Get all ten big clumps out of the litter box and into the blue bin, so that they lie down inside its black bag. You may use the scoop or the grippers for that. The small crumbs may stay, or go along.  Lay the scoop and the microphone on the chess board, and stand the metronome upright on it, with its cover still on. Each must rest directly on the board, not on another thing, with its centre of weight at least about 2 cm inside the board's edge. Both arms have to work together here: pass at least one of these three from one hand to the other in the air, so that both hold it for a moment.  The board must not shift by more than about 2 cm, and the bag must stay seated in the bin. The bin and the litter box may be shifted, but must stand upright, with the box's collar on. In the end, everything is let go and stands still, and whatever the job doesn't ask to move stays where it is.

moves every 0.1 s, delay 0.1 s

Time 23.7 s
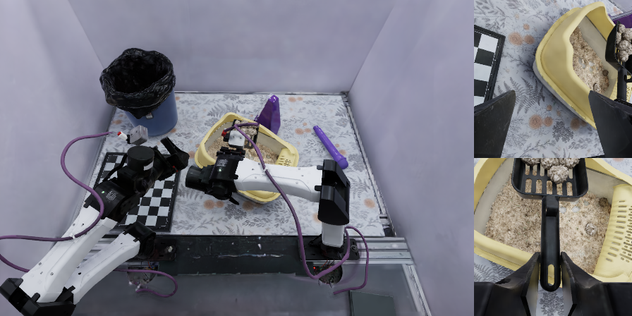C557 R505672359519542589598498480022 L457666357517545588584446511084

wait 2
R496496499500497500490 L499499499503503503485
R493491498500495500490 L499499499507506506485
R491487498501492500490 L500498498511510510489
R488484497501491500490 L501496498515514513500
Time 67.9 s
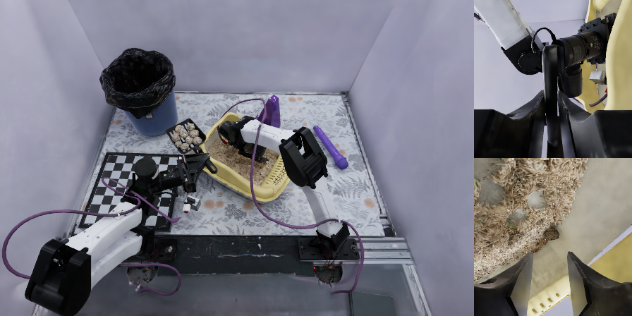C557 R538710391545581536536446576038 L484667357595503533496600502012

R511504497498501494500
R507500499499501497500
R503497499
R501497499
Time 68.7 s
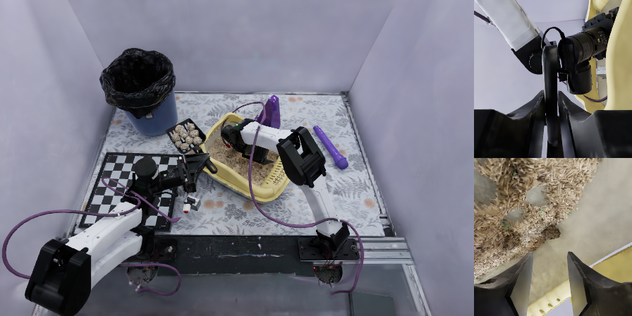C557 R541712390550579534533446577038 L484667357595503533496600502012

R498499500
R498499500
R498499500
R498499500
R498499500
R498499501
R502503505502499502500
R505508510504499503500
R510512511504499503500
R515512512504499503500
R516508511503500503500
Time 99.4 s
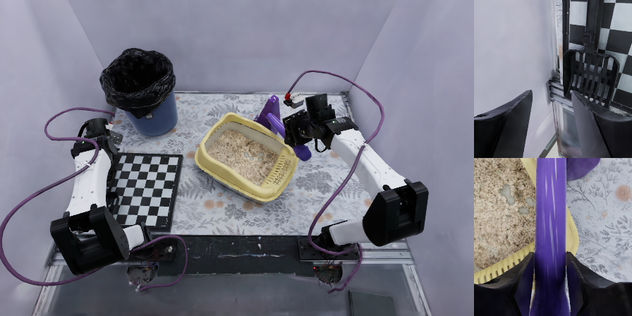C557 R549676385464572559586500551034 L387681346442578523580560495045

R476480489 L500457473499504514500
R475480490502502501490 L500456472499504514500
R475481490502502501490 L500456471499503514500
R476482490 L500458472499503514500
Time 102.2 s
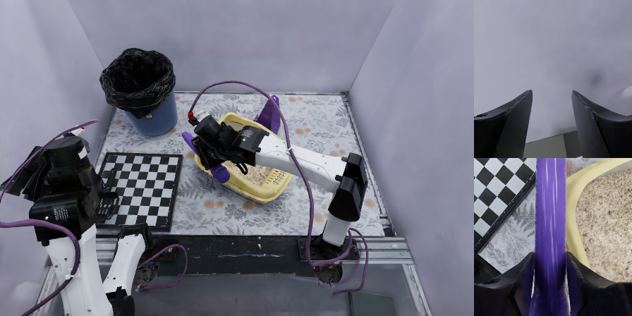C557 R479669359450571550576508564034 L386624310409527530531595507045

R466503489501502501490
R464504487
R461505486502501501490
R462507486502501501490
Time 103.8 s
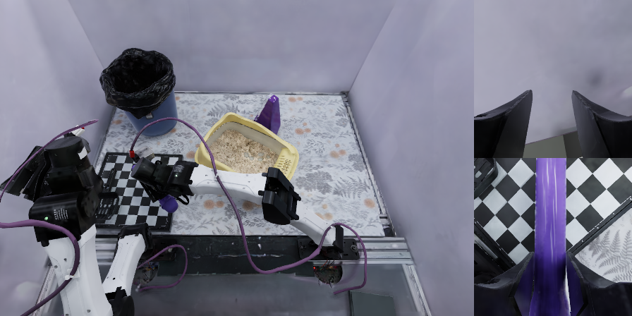C557 R435694341443572541569513572034 L386624310409527530531595507045

R472524491502500505490
R477514494502501505490
R481513495502501505490
R484508496502501505490
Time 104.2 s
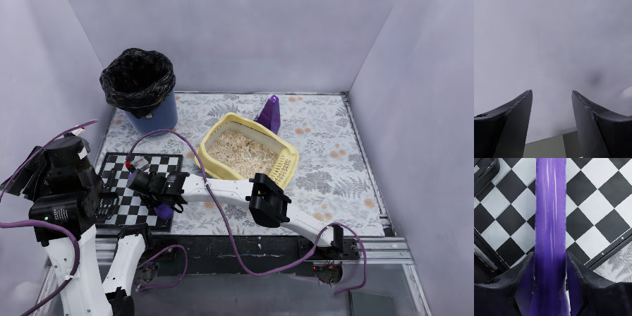C557 R430705339443572539568514572034 L386624310409527530531595508045

R484506497502501506490
R486510496502501505490
R489513495501501503490
R492514494
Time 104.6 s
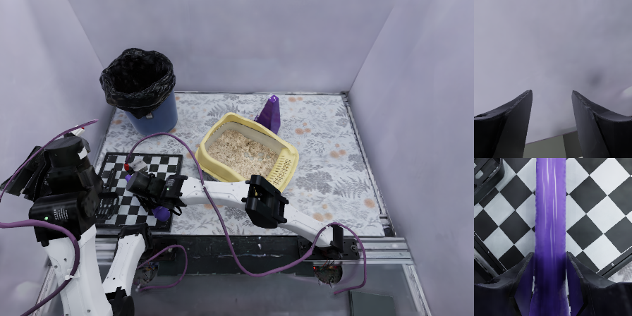C557 R427706339440569540567516573034 L386624310409527530531595507045

R495514495
R497514495
R498513495
R499514495
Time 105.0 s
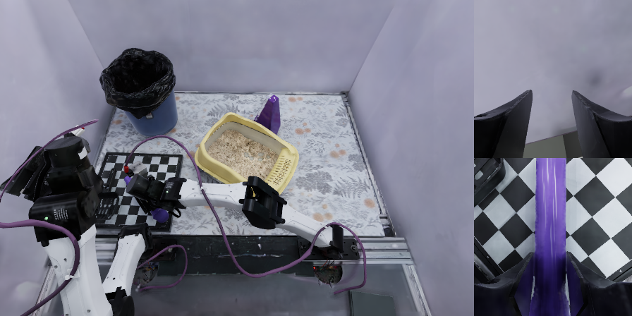C557 R426709339439568540566517573034 L386624310409527530531595507045

R499514495
R499512495
R499510496
R499508496
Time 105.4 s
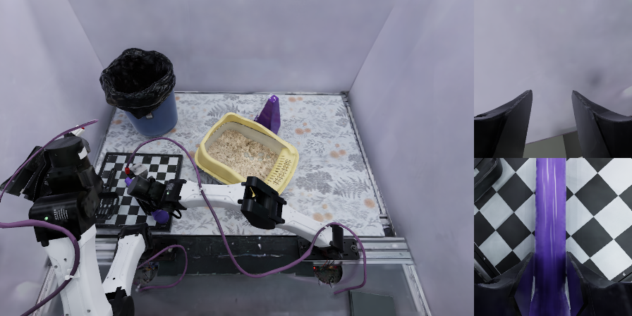C557 R425711339439568540566517573034 L386624310409527530531595507045

R500507495
R500507495
R500507495
R501507496
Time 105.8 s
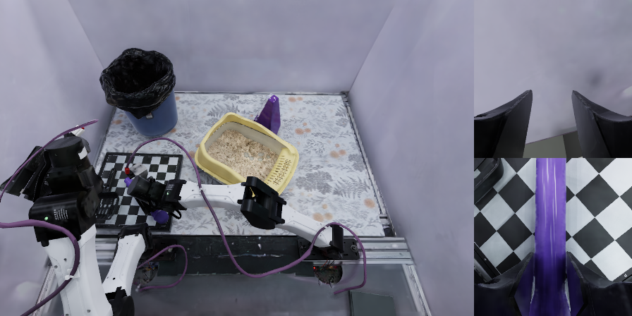C557 R425711338438568540566518573034 L386624310409527530531595507045

R502507498
R503507500
R503506501
R504506501
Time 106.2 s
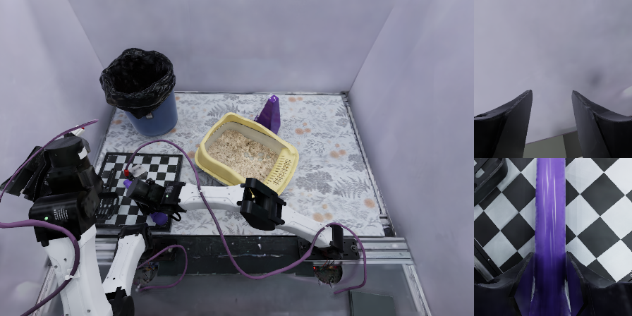C557 R424711338438567541567518573034 L386624310409527530531595507045

R504506501
R503505501
R504505501
R503505501
R503505500
R503505500
R503505501
R503505500
R502503500500500499490
R501501500
R501501500500500500522
R501501500500500500522
R501501500500500500521
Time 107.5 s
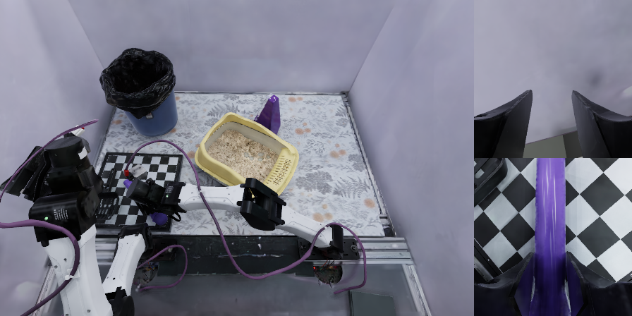C557 R425712338439567541567517572043 L386624310409527530531595507045

R498495500
R498494501
R499495501
R498495501
R504478499500500499500
R509462498500500498500
R512441502501500499530
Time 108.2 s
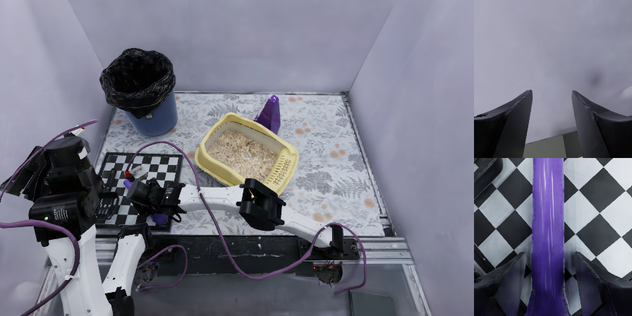C557 R426713337440569541567516572054 L386624310409527530531595507045

R512420505503500502530
R505421507504500506522
R500426506504499509500
R506427514506499510500
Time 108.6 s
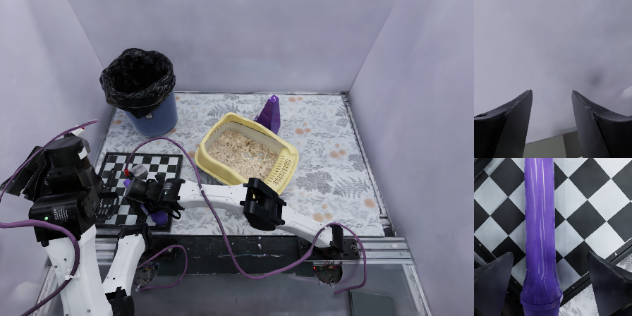C557 R430708337445573540569512572084 L386624310409527530531595507045

R513427522508499510500
R523428528509500509500
R515433527508500510500
R515433528508500511500
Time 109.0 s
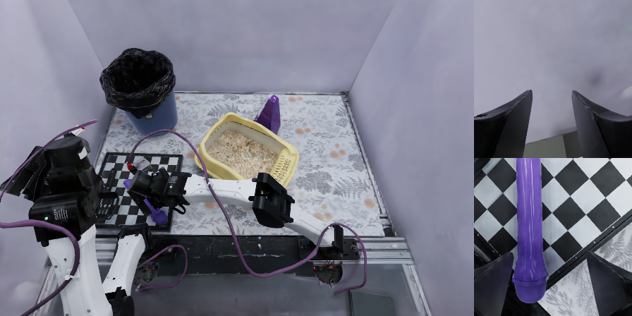C557 R437699341446573542569509572084 L386624310409527530531595507045

R515436525508499511500
R524442523507498508500
R527438524507498509500
R526434525507497511500
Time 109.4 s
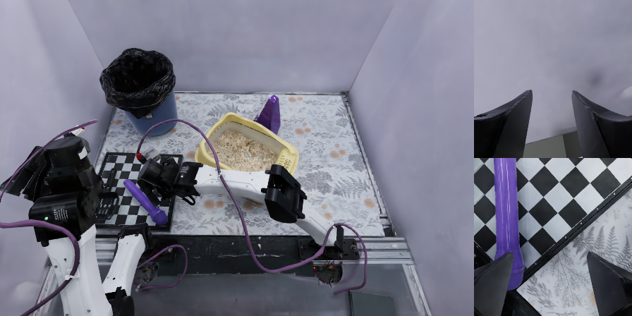C557 R445694347448572545569505572084 L386624310409527530531595507045

R526435523506496511500
R526438521505495511500
R526442521505495511500
R527447520505495510500
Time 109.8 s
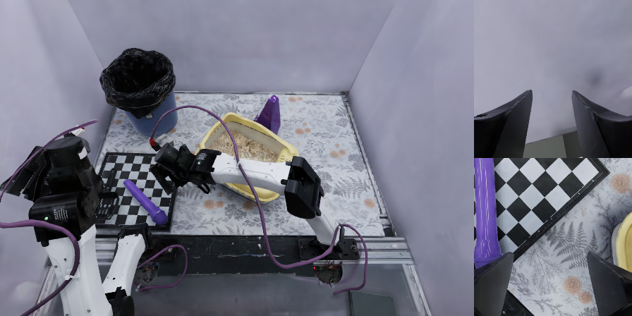C557 R455686353447571547569505572084 L386624310409527530531595507045

R528449521505495510500
R527450521506495511500
R528452522506494511500
R528452522506494511500
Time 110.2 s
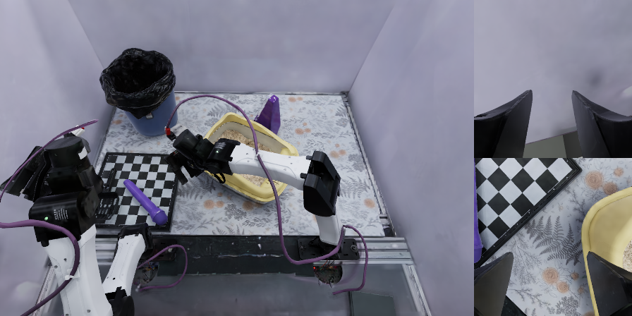C557 R467681360446570547569505572084 L386624310409527530531595507045

R527453523506494511500
R527454523507494511500
R527457523507494511500
R528459523507494511500
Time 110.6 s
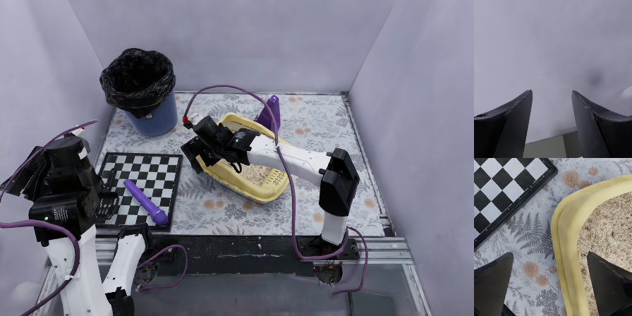C557 R477677366445569547569506573084 L386624310409527530531595507045

R527460524508494512500
R527461524509494512500
R526461524510494512500
R525461525510494512500
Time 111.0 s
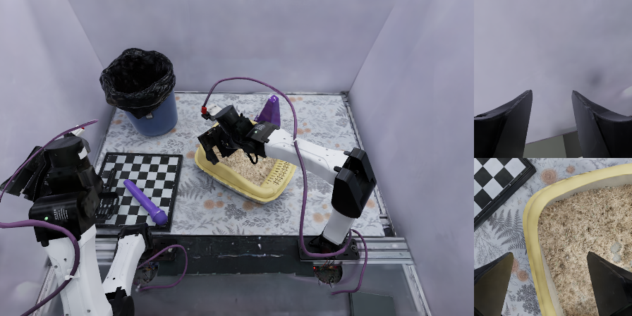C557 R490676375443567547569507572084 L386624310409527530531595507045

R524461526511495512500
R525463527512495512500
R525464527512495511500
R525464527513495511500
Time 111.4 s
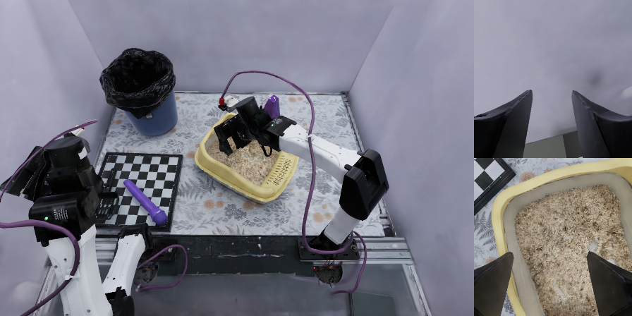C557 R499675382442564550570508571084 L386624310409527530531595507045

R525464528514495511500
R525465527514495511500
R525465528515495511500
R524465528516495510500
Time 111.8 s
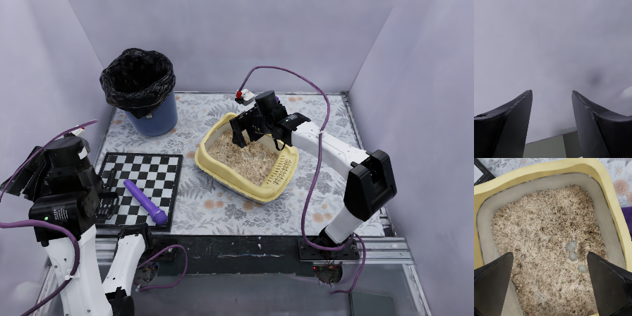C557 R512675392441560553571508570084 L386624310409527530531595507045

R525465528517495510500
R525466527517495509500
R526466528517495509500
R526467528518495508500
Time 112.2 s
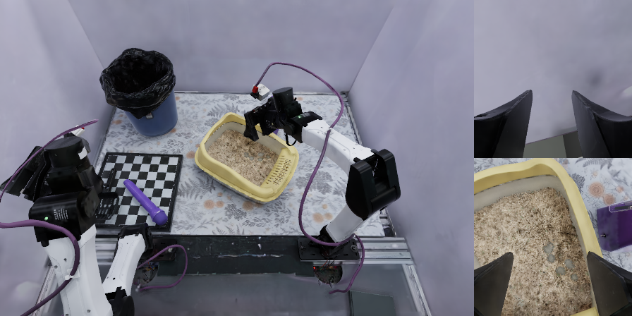C557 R521676399440556557572508569084 L386624310409527530531595507045

R526469528518495508500
R526474528518495507500
R526477529518495507500
R526480530517495506500
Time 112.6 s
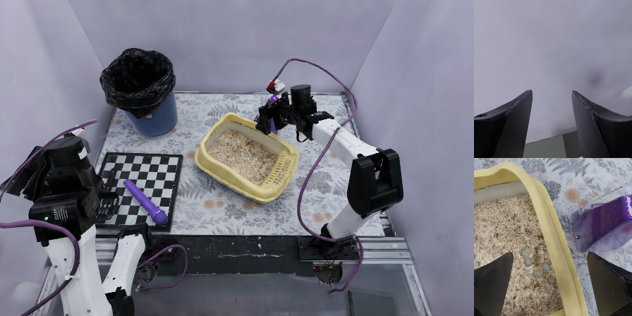C557 R533675408439548563574506567084 L386624310409527530531595507045

R524482530517495506500
R521483528517495506500
R512481521516494505500
R508480519516493506500
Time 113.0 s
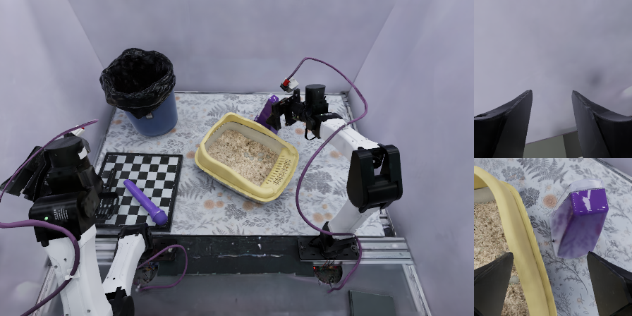C557 R543677416438542567575505566084 L386624310409527530531595507045

R504479518516492506500
R505481518515493506500
R504482515514494505500
R502483512512494504500
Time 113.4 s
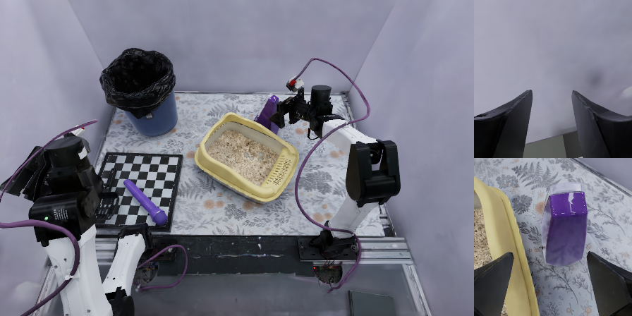C557 R545679420436536568574504568084 L386624310409527530531595507045

R500483509511494503500
R500484508509495503500
R501486508508496503500
R502487508508496503500
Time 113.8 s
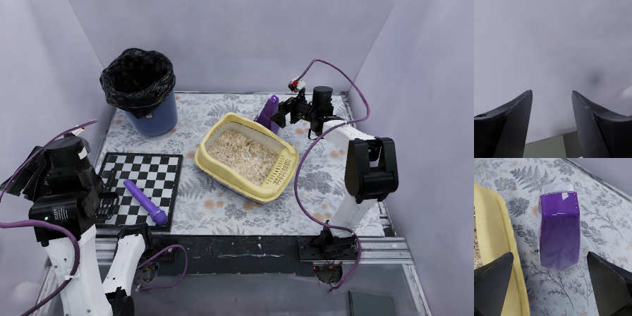C557 R546680422434533567573504569084 L386624310409527530531595507045

R502487508508496503500
R501485506508496503500
R499483504508496502500
R498481503508496502500
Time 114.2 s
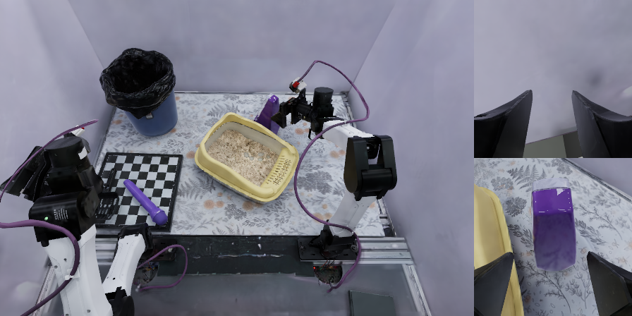C557 R547681423434533568572504569084 L386624310409527530531595507045

R498480503507496502500
R498481503507496502500
R498481503507497502500
R499482503507497502500
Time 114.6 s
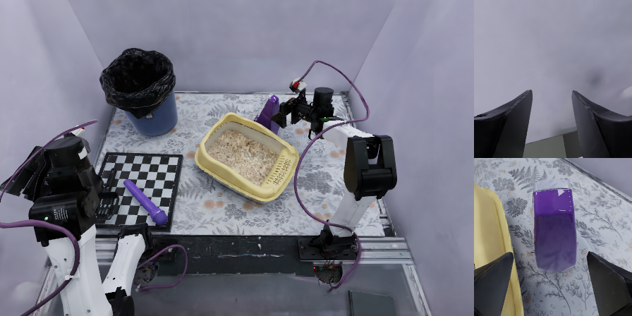C557 R546681423433532567572504570084 L386624310409527530531595507045

R499484503506498501500
R500487502504499501500
R500490501
R500492501
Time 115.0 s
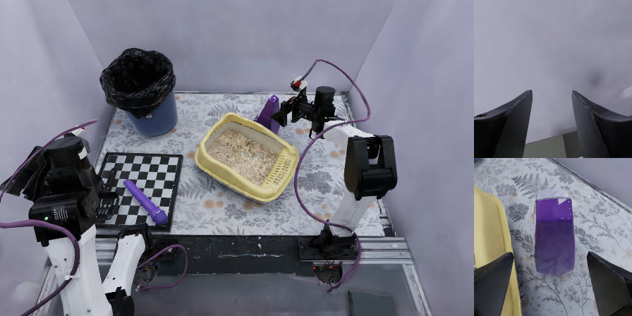C557 R546679423431528567570503571084 L386624310409527530531595507045

R500493501
R500493501
R500493501
R500493501
R500494501
R501494501
R501496500
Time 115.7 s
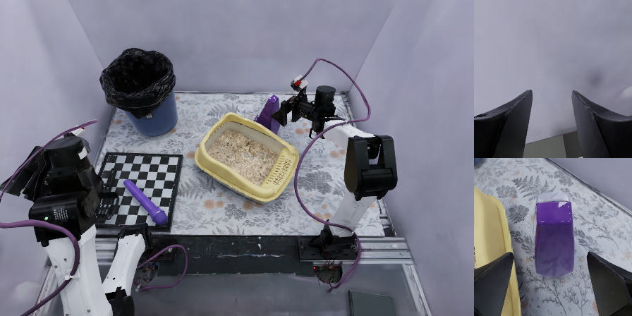C557 R546678424431527567570502572084 L386624310409527530531595507045

hold
hold
R501503500
R501503500
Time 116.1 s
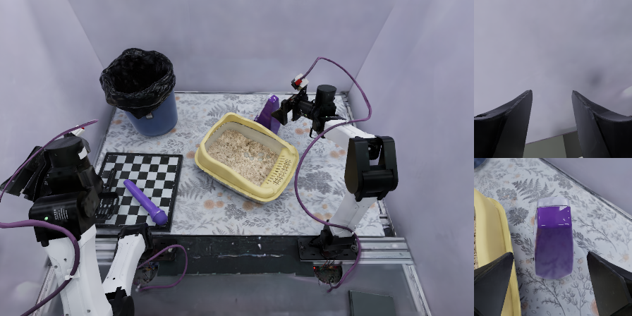C557 R546676424431526567570501572084 L386624310409527530531595507045

R500503500
R500503500
R500503500
R500503500
R500503499
R500503499
R495503506500501500500
R490504513501502500500
R484507519
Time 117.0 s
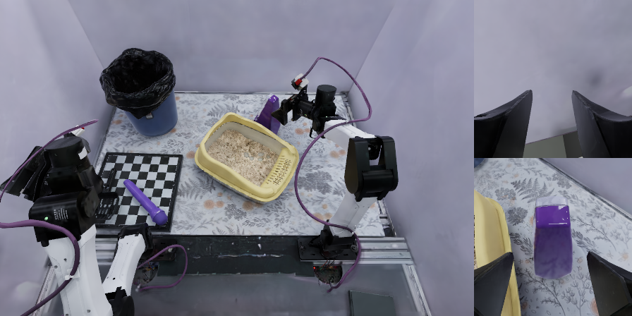C557 R547676425432526569571501570084 L386624310409527530531595507045

R479513523
R475521522
R475523520
R479520517
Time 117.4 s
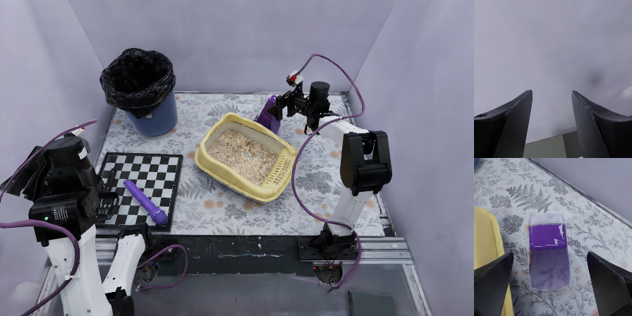C557 R541678430433527569572501570084 L386624310409527530531595507045

R481516516
R486511511
R490509508
R492507505
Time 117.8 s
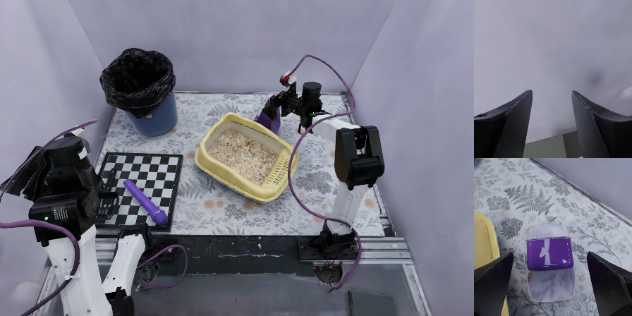C557 R538681433433527569572501569084 L386624310409527530531595507045

R493506504
R493507503
R493507503501498500460
R493507503500498500460
